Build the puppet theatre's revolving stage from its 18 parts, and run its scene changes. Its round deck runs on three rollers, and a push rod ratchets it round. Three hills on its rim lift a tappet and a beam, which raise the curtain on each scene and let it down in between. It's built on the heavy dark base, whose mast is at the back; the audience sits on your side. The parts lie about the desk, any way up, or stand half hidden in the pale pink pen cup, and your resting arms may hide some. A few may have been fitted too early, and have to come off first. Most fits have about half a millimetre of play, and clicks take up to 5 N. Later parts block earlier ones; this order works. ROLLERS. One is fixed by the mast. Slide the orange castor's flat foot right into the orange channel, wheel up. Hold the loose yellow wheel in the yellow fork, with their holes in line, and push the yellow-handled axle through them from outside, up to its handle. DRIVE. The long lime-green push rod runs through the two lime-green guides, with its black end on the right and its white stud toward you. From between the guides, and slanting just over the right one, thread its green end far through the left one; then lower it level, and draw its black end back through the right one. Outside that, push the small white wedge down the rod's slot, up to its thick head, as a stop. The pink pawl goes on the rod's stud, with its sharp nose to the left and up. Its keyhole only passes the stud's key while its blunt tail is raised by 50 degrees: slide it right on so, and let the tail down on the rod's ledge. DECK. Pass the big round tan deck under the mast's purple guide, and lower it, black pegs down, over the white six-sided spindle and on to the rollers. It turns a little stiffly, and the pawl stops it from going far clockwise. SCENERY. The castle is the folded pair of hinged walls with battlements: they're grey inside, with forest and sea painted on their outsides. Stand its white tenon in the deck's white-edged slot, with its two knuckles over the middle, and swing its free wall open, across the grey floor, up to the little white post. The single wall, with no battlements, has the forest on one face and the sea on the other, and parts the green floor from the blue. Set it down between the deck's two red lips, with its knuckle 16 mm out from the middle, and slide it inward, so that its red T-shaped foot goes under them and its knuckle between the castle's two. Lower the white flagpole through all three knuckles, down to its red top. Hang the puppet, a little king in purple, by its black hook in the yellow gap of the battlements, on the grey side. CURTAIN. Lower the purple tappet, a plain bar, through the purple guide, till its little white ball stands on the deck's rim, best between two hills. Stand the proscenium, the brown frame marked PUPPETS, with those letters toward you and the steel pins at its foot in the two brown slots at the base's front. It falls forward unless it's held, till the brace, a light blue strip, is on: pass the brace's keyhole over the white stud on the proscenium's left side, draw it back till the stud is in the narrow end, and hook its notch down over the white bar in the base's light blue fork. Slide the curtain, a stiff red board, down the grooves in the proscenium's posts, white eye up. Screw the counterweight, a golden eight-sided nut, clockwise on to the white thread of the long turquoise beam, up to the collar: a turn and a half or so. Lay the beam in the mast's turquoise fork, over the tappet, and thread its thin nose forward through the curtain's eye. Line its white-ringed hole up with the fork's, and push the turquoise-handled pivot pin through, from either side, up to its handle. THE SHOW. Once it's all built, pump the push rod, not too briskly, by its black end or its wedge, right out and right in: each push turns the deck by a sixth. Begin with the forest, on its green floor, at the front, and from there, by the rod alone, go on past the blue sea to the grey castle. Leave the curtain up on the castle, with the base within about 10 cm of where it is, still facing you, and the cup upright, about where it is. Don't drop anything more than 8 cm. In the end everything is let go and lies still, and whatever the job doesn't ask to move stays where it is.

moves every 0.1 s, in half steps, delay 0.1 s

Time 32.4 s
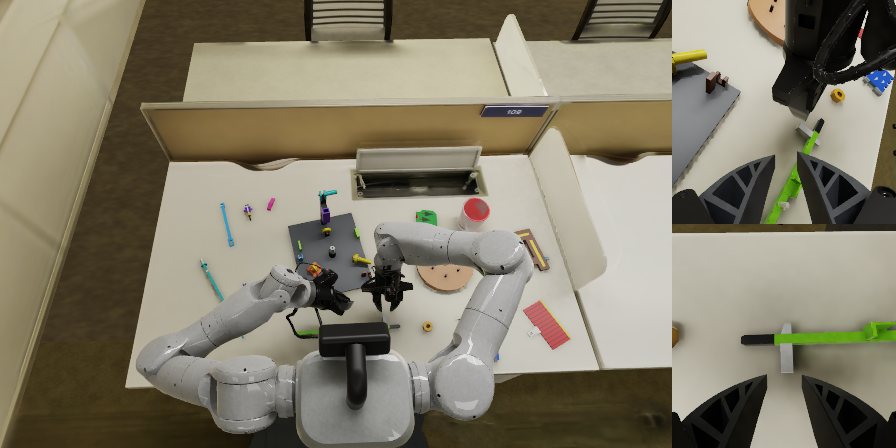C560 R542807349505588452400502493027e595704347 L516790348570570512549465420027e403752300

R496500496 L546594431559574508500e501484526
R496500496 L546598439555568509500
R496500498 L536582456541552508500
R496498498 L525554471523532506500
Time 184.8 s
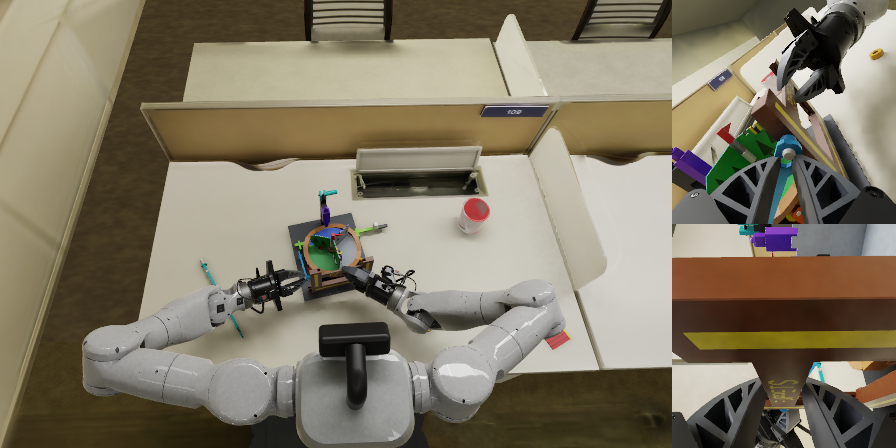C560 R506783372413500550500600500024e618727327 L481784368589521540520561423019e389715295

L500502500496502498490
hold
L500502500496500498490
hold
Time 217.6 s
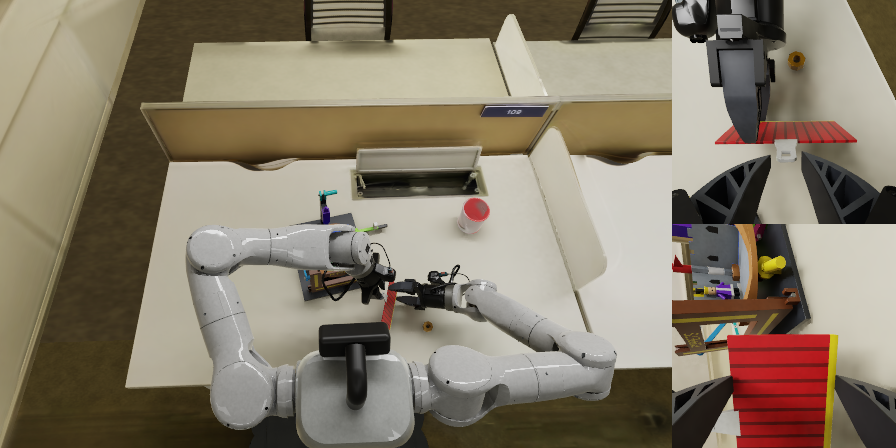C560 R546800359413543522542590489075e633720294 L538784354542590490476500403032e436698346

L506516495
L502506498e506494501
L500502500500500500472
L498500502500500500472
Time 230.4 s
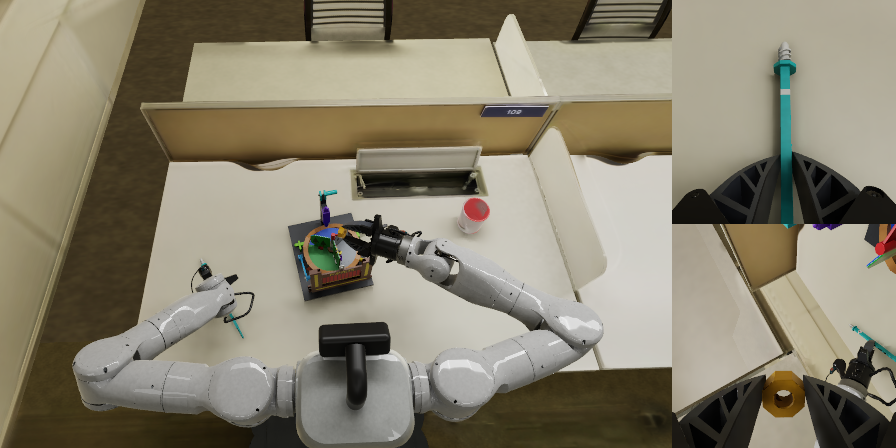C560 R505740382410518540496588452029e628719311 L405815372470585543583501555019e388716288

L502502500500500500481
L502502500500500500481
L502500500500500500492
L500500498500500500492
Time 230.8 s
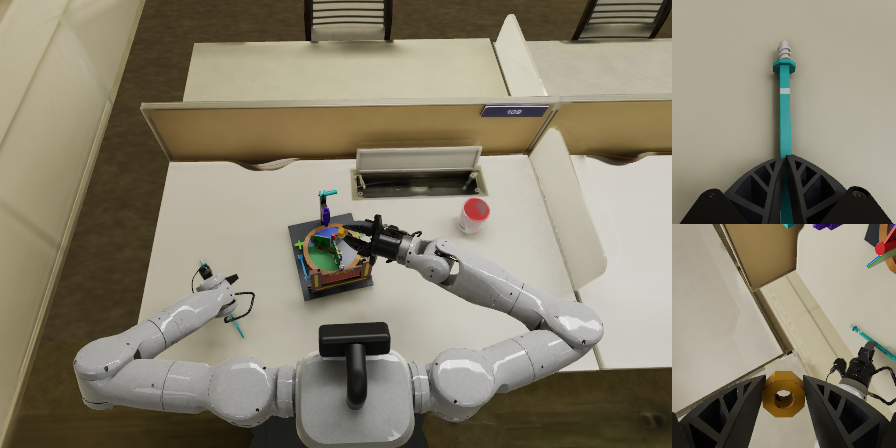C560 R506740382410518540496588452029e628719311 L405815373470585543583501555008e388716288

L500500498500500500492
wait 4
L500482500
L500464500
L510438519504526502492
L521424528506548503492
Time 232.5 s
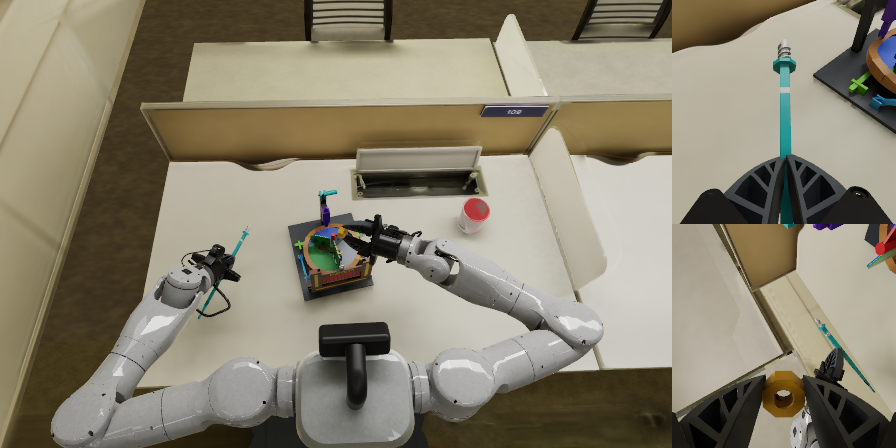C560 R506740382410518540496588452029e628719311 L429779382532569565584511447008e389713266

L584432518528570503492
L586432522533570505492
R492502503 L589432530533570509492
R484504506 L590434534531568513492
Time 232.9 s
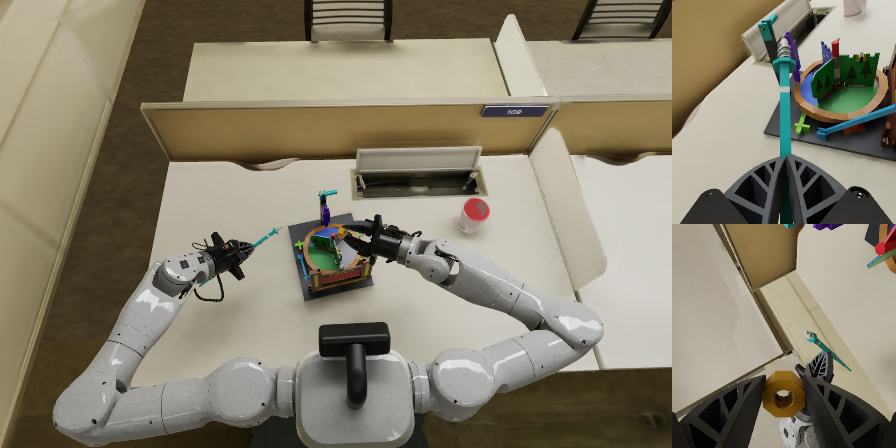C560 R505740382410518540496588452029e628719312 L448766386562557554546529416008e388713275

R479506508 L590430540532568517492
R479508508e488492525 L587430544532568521492
R478508506e488490525 L575436545528562519492
R480508506 L565442544522554518492
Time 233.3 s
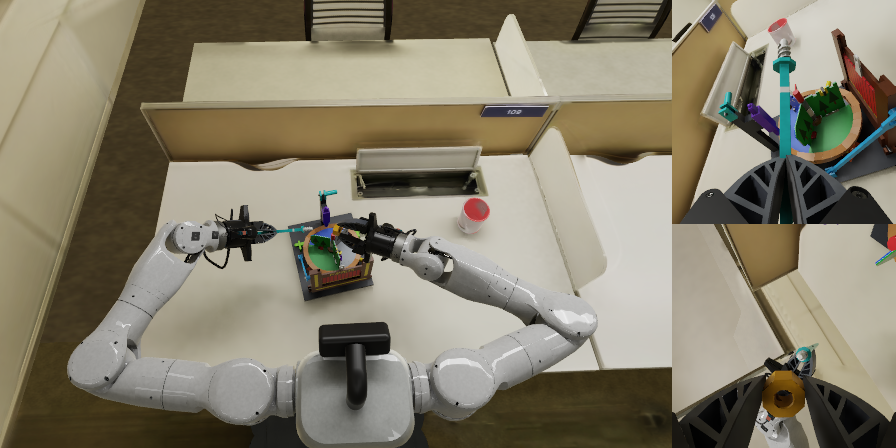C560 R501741384410518540496588452029e626719316 L465753393576557532498550414008e390712295

R488506503 L548456536517540514492e529504588
R496504500 L537464529513528509492e526508564
R500504500 L519488512504514504492
R500504500 L509496505
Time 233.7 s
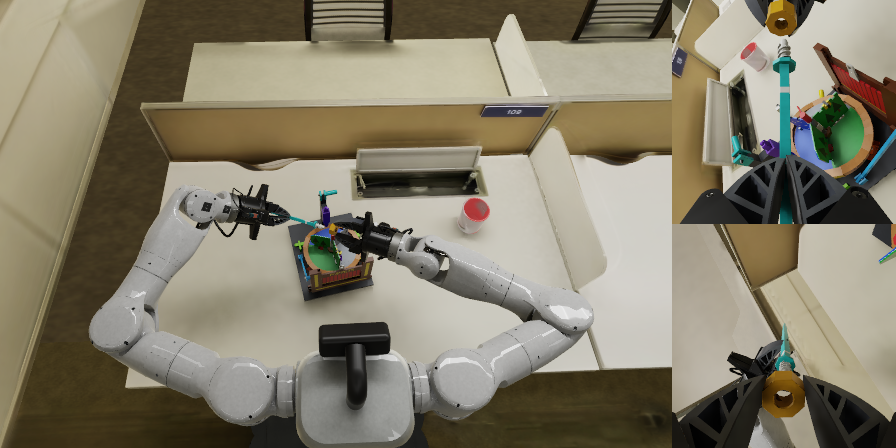C560 R500741385410518540496588452029e625718318 L472747398577561520476556421008e394712309

L500496502
L500496502
L500496502
L500496500
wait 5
R490502503500502500508
R480502506502506500500
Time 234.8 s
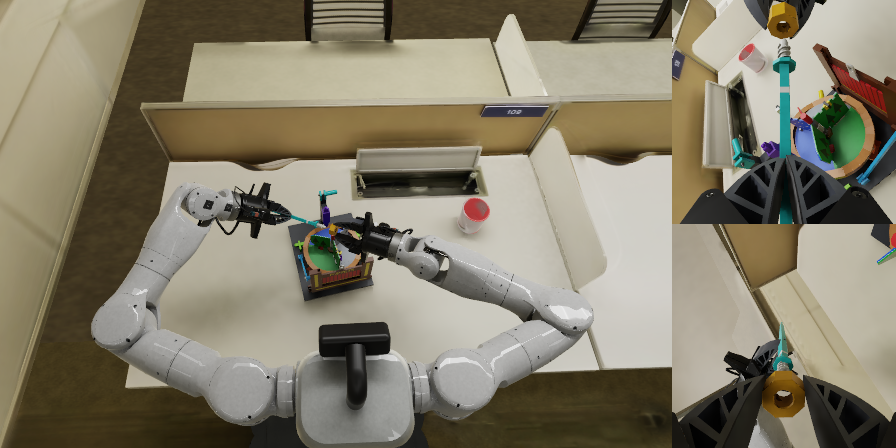C560 R499741385411518541496588452029e624718319 L472747398577561520476557421008e394712310

R476502504
R478504500
R484504504
R488504505
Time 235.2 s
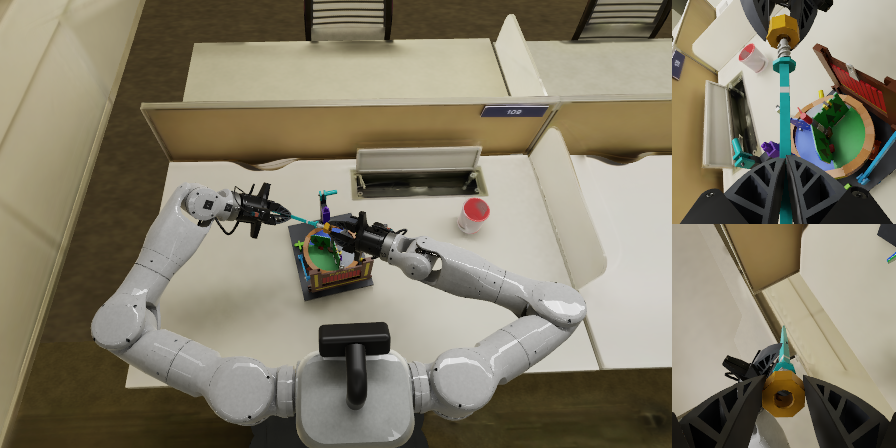C560 R495742386411518543495588453029e622719322 L472747398577561520476557421008e394712310

R488502505
R488502505e491486515
R488502503e491484515
R490502503498502500500
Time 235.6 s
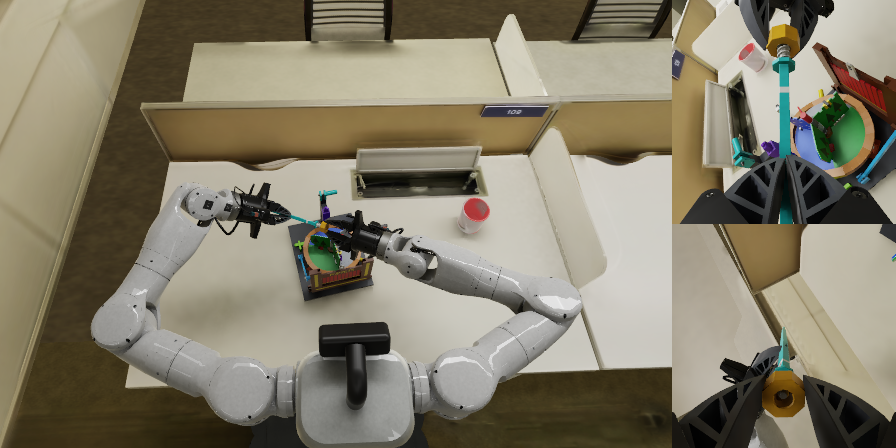C560 R493743387411518543495588453029e621718325 L471747398576561520476557421008e394712310

R494500503483504508500
R496500500471506513500
R498500498452508523500 L504498500
R498500498437512530500 L504498500
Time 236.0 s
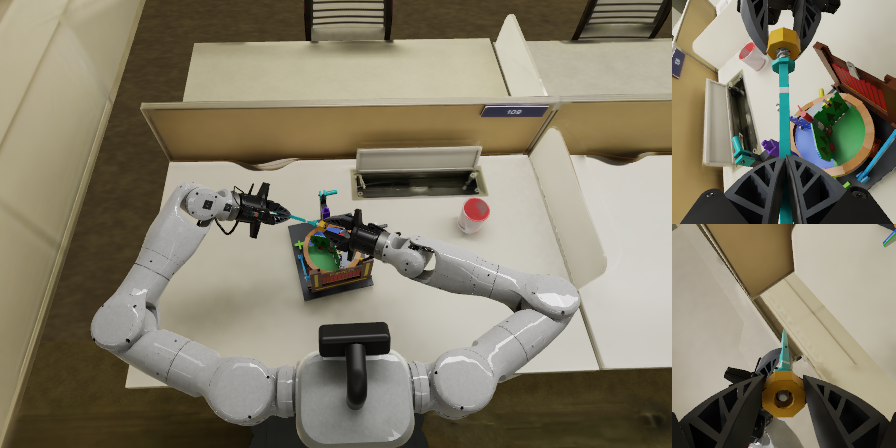C560 R492743388412518543483574435029e620718326 L471747398576561521476557421008e394712310

R498500498423514536500 L506498499
R498500498412516541500 L506498497
R496500496408518543500 L506498497
R496498496408518543500 L506498497
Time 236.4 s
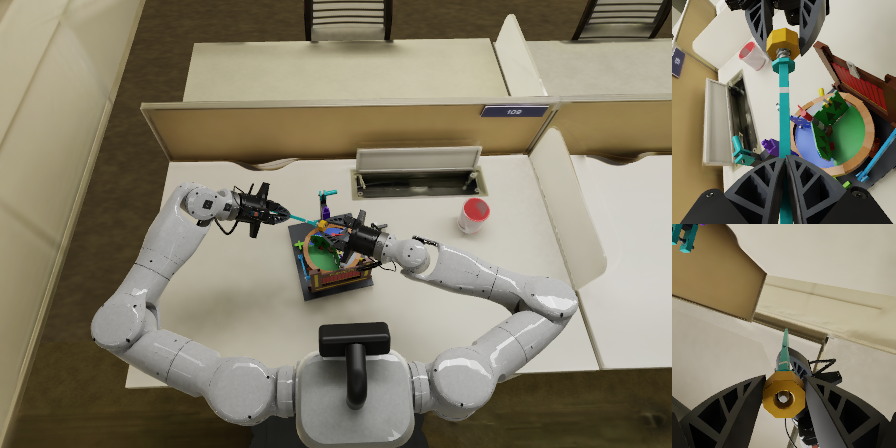C560 R492743388412519542459513409029e620721325 L471747398576561521476556421008e394712310

R496498496408518543500 L506498497
R496498496408518545500 L506498497
R496498496408518545500e498504502 L506498497
R496496496408518545500e498502502 L504498498
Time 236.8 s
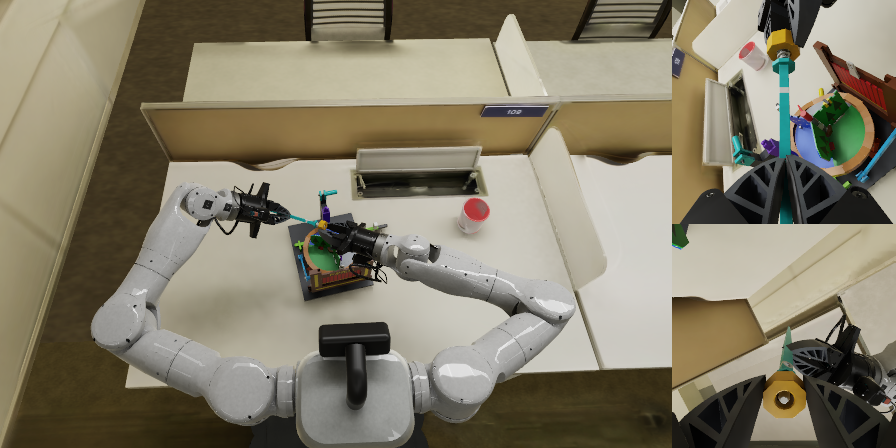C560 R492743388411519541456438435029e620724325 L471747398576561521476557421008e394712310

R496496496408518543500 L504498498
R494496497408518543500 L504498500
R494496499408518545500 L504498500
R496496498408518545500 L504498500
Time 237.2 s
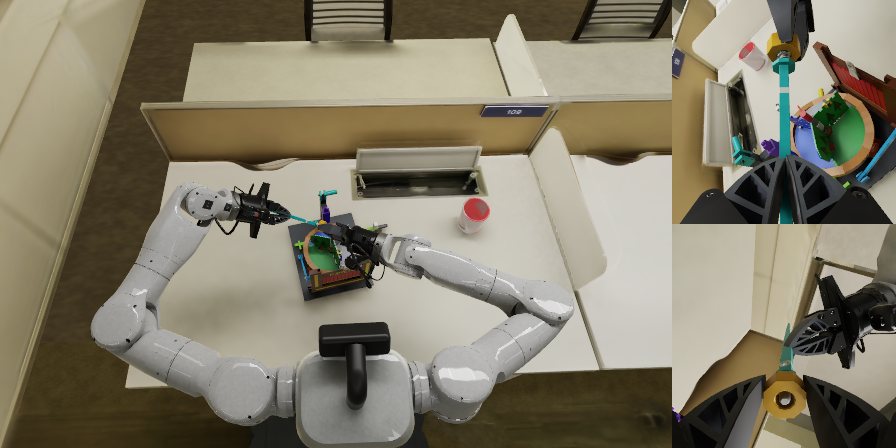C560 R492743388410519540479402499029e620726325 L471747398576561520476557421008e394712310

R496498500408518543500
R496496500408518543500
R496496500408520545500
R496498500408520545500
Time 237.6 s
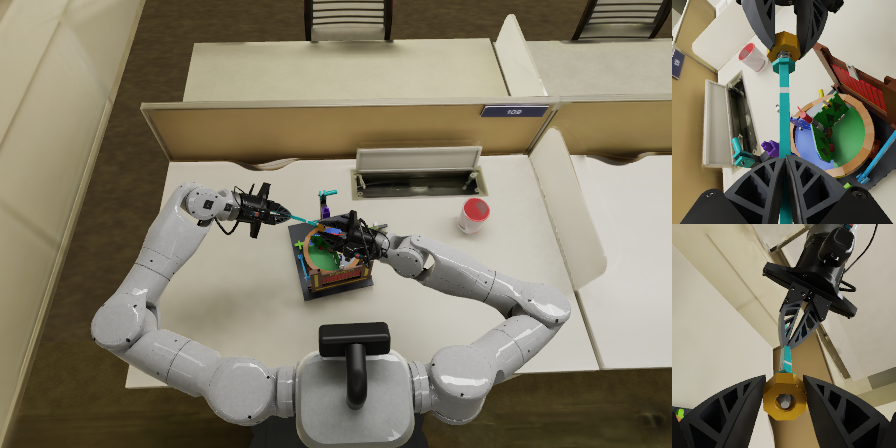C560 R491743388410518540514425565029e619730324 L471747398576561520476557421008e394712310

R498498500408518545500
R498498500408518543500
R496498500408520543500
R496498500408520543500
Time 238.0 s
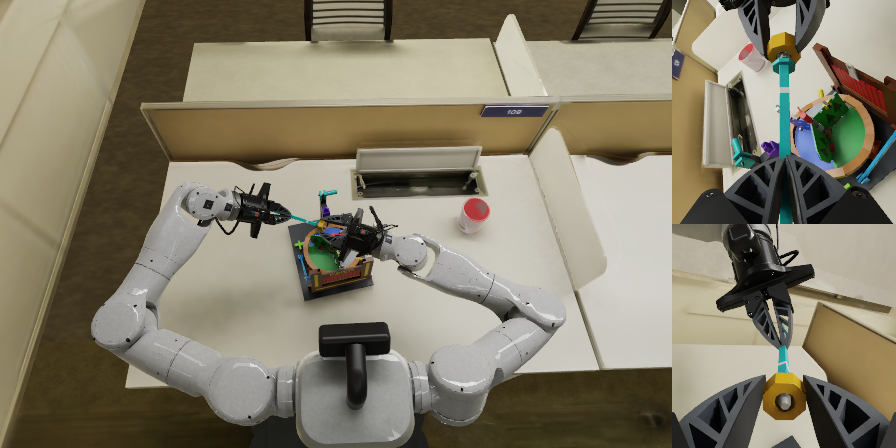C560 R491743388410517541541494591029e618734323 L472747398577561520475557421008e394712310

R496500500408518543500e496514498
R498500500408518545500e496512498
R498500500406518545500
R496500498408518543500
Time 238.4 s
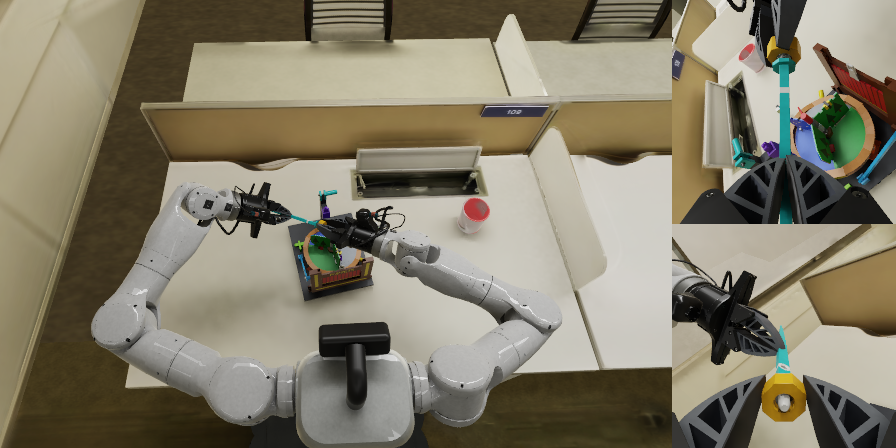C560 R491743389411516542541567562029e617738323 L472747398577561520475557421008e394712310

R496500498413518541500
R496500498419516538500
R498500496435512530500
R498500496446510525500
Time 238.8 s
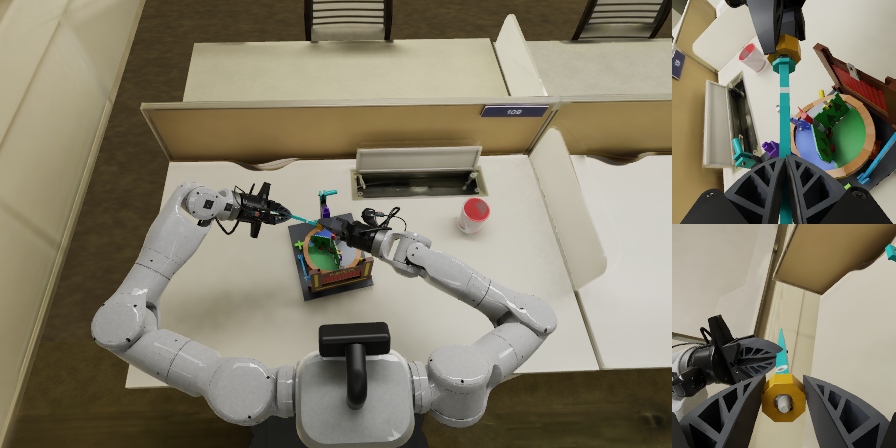C560 R491743389412517543522597507029e616741322 L472747398577561520476557421008e394712310

R498500498460506518500
R498500498473504513500
R498500498487502507500
R498500496
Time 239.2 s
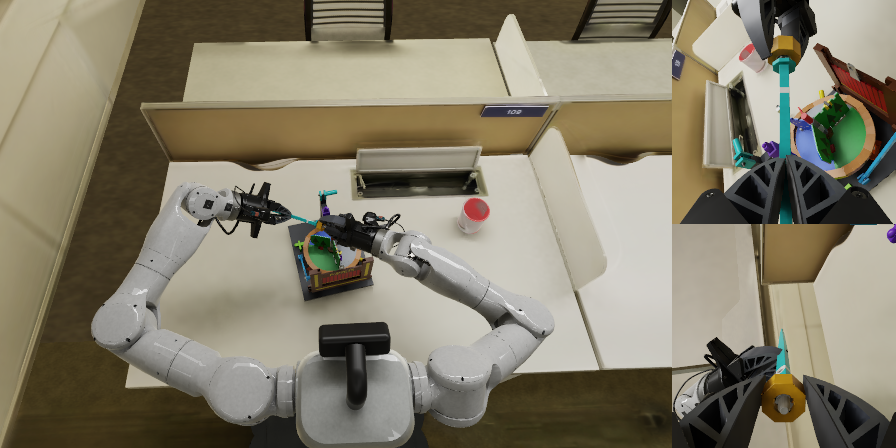C560 R491743389412517543512598485029e616743321 L472747398577561520476557421008e394712310

R498500496
R498500496
R498500496
R498500496
R498500496
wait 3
R498500498500500500514
R500500498500500500513
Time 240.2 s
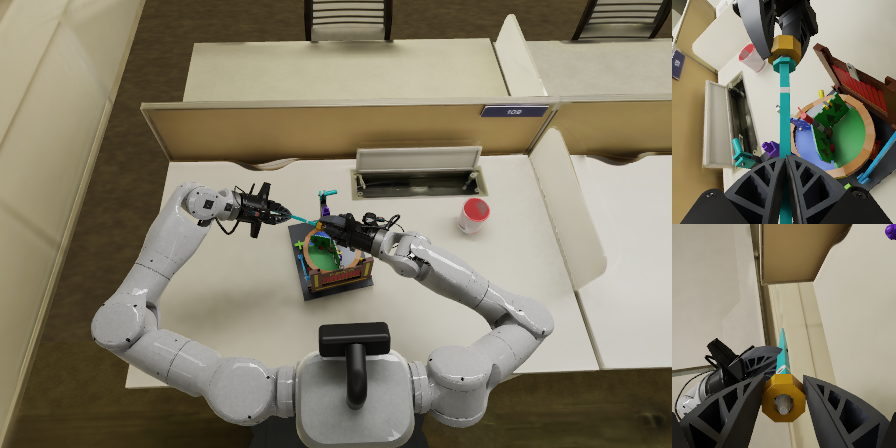C560 R490743388411517543512598485034e615743321 L472747398577561520475557421008e394712310

R502502504500500498507
R504502504 L496502502
R502500504
hold
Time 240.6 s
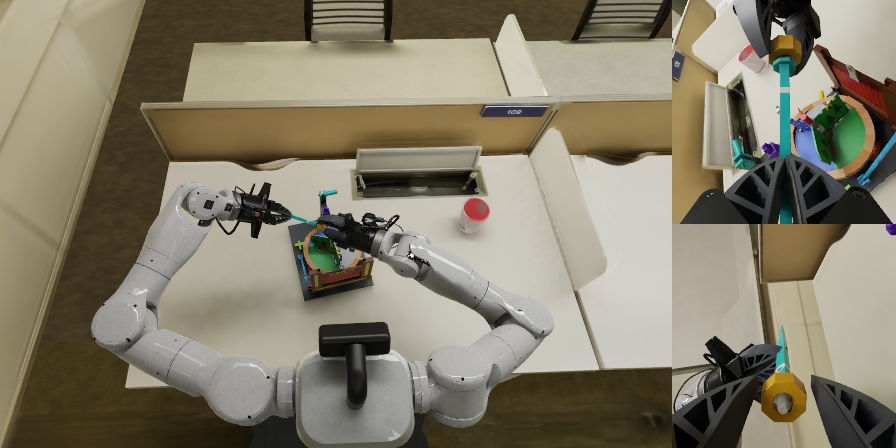C560 R490743389411518543512598485041e615743322 L472747398577561520475557421008e394712310

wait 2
R502500500512498495500
R502500500525494490500
R502498498542490482500
R504500500556486475500
R502500498575484467500
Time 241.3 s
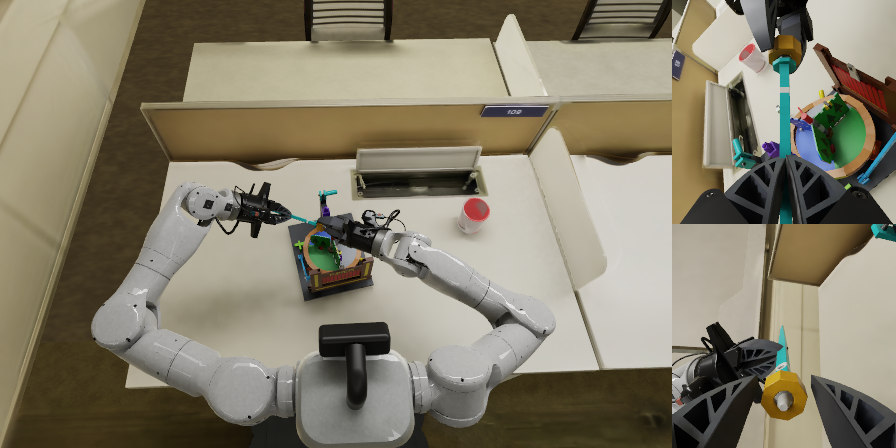C560 R490743388410517541525595516041e616741322 L472747398577561520475557421008e394712310

R502500502587484459500
R500500496592482457500
R500498496596480457500
R497502494596480455500
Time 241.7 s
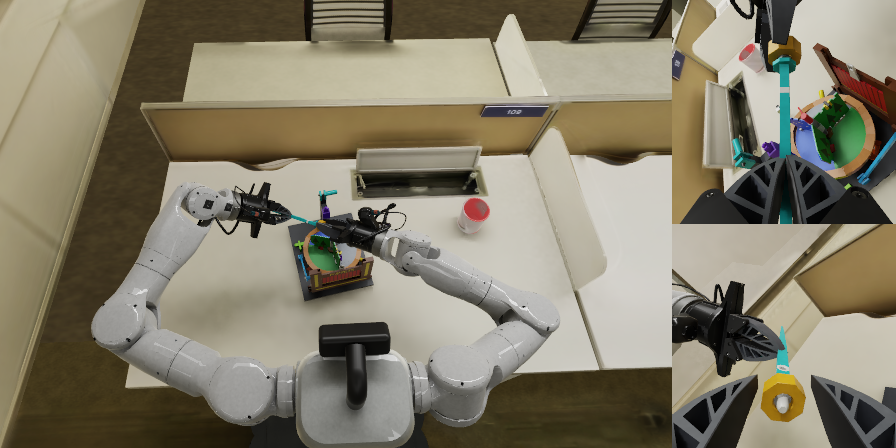C560 R491743389411516542544550575041e617737323 L472747398577561520475557421008e394712310

R498500496596480455500
R497500494596480455500
R500500496596482455500
R499500494596480455500e507466505
